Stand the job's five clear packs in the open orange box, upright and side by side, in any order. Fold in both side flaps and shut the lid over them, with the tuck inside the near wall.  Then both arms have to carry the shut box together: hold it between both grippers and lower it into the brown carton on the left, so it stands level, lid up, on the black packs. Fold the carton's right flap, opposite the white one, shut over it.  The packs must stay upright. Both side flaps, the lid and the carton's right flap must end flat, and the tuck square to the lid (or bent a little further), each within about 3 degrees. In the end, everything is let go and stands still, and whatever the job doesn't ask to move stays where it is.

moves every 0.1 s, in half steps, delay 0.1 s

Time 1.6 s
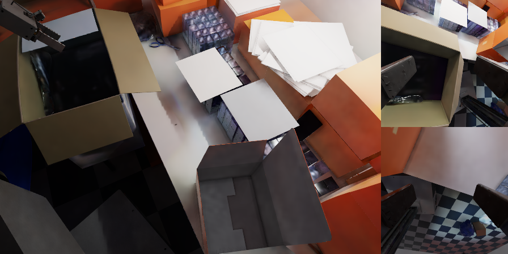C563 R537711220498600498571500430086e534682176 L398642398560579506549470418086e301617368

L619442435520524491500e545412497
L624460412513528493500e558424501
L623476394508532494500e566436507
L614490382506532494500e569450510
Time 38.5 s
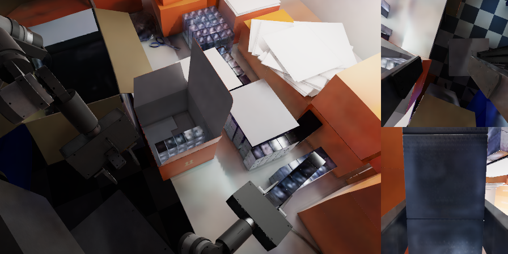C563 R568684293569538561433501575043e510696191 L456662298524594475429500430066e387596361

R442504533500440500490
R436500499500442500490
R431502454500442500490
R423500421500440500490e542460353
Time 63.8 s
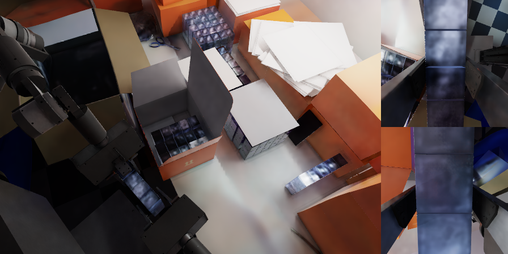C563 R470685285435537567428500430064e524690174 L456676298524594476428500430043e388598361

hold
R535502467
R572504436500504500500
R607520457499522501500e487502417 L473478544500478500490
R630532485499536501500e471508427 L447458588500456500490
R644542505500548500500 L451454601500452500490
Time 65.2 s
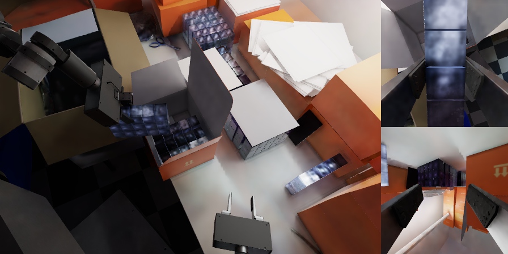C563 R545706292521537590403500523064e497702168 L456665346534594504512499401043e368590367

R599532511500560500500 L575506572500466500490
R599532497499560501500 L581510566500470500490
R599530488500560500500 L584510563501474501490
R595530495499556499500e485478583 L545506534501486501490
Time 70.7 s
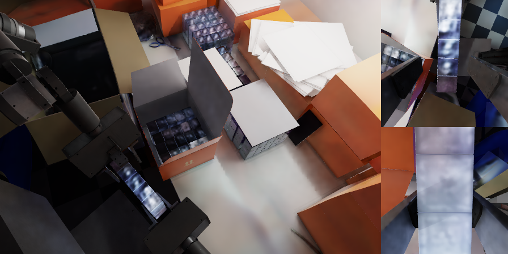C563 R470685284435538566428500430043e517695177 L457663298524594476430500429066e385591358

Re490506501
hold
hold
hold
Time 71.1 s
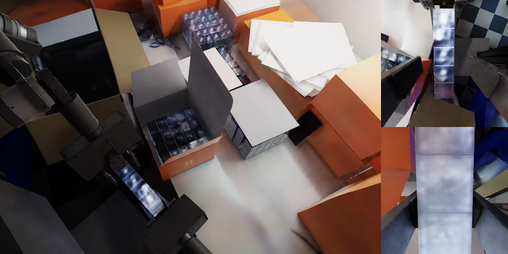C563 R470685285435538566429499430043e516695180 L457662297524594475429500430066e386592358

L500528503500500500494
L497556506499500499494
L499560504499500499491
L500556503500500500492
L500532500500500500473
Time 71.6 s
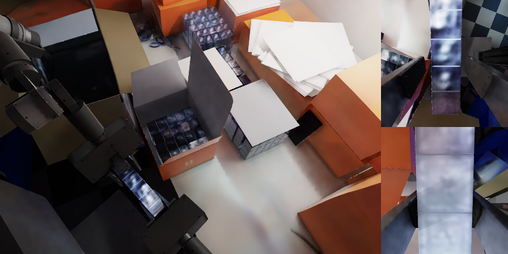C563 R470685285435538566429499430043e516695180 L457673298524594475429500430056e387596360

L500508500500500500475
L500500500500500500488
L500498500500500500488
L500500500500500500488
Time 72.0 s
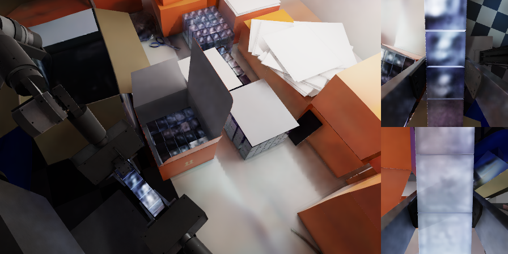C563 R470685285435538566429499430043e516695180 L456676298524594475429500430043e387597361

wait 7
R499500499500500500521
R500500500500500500521
R500500500500502500513
hold
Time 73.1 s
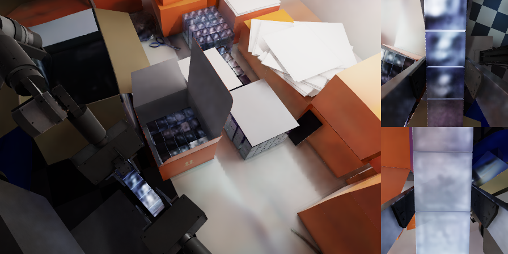C563 R470685285435538566429500430064e516695179 L456676298524594475429500430043e387597361

hold
hold
R537500469
R572498436
R600496462493518496482 L473476544500478500490
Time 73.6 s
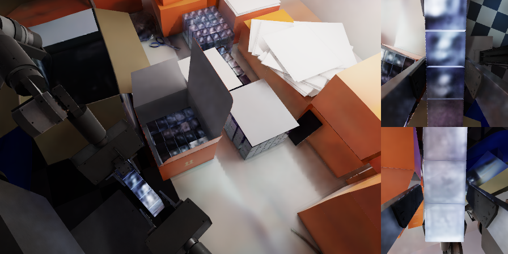C563 R475684281435537566428500430064e517695176 L456676298524594475429500430043e385596362

R615494495487534493482e521488482 L448454589500456500490
R627490519486542492471e525484508 L452452605501450499490
R633488534484546490475 L461458605500450500490
R637486538482548487469 L483470608500448500490
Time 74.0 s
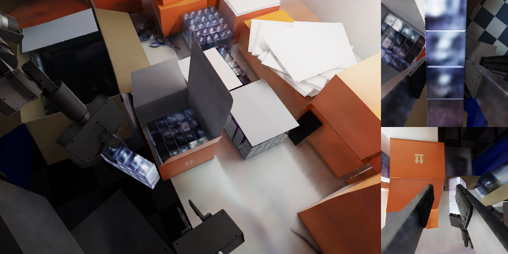C563 R500683280456547576413497451028e523691172 L447668316530594484454500411043e371592367

R636486539482548487475 L506482610500446500490
R575490521491526492500 L522492612500446500490
R516494504e496502513 L531500613501444499490
Re490508510 L541502609501450499490
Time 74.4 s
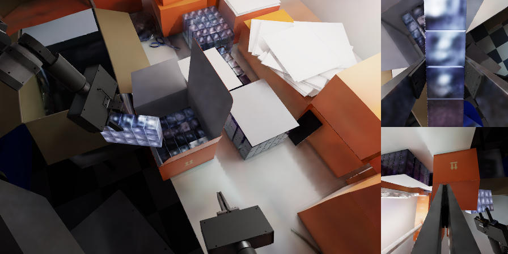C563 R522681286480557580403500475000e531685178 L449665340534594498495500400043e362590369

L547502603500456500490
L555506595500462500490
L564508589500468500490
L568508585500470500490
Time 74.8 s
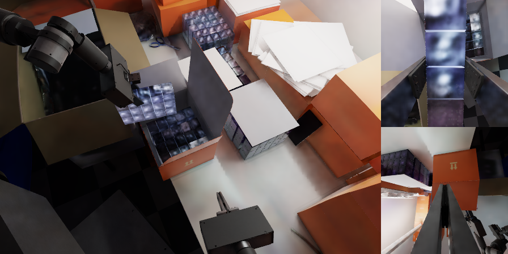C563 R521681286479557580403500475000e530686179 L461665363534594509527500404043e369591368

L570508583500474500490
L540506545499486501490
L507504504
hold
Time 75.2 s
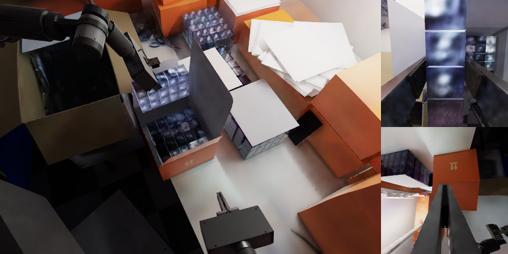C563 R522681286480557580403500475000e530686179 L471667377531594514542500409043e380594364

hold
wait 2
L500522497
L500544494
L500572497
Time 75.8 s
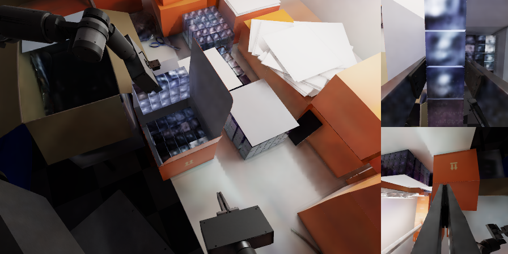C563 R522681286480557580403500475000e530686179 L471669375531594514541499409043e380595365

L500590500
L500598497
L501600496
L506598486
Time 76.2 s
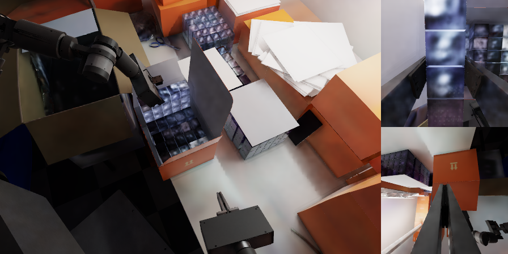C563 R522681286480557580403500475000e530686179 L472689375532594514542499409043e382602367

L510596479
L515556467
L518514456
L525500455
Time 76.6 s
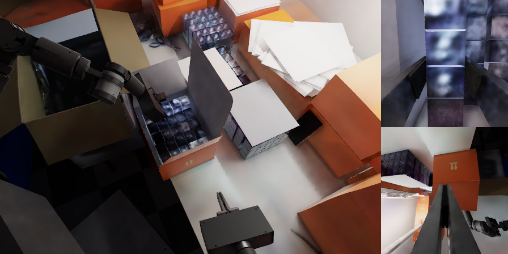C563 R522681286480557580403500475000e530686179 L473705370530594514542500409043e388608366

L528500460
L531502460
L532502459
L532500459
